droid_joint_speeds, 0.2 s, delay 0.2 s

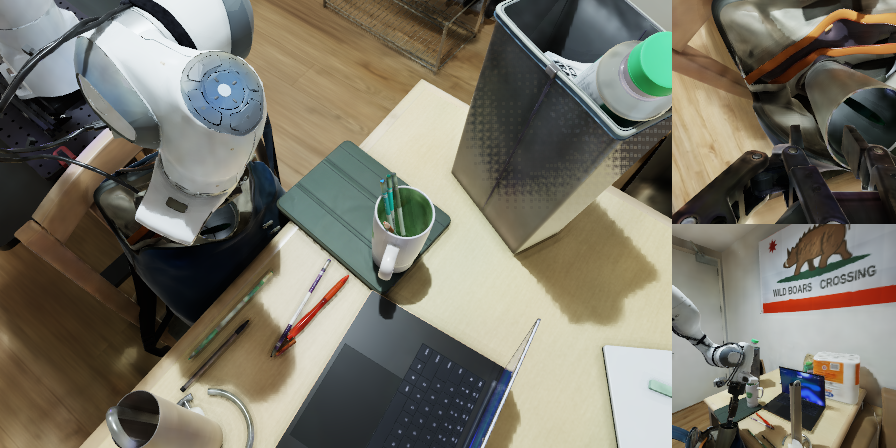R joints -6 20 0 -121 -11 119 28, 462 -81 143, -39 -11 -91, 40 87 -28, 35. Camera 837 -195 758, -28 34 -90, 78 62 -1

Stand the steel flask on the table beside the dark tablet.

[0.00, 0.07, -0.03, -0.10, -0.03, 0.17, 0.02, 0.61]
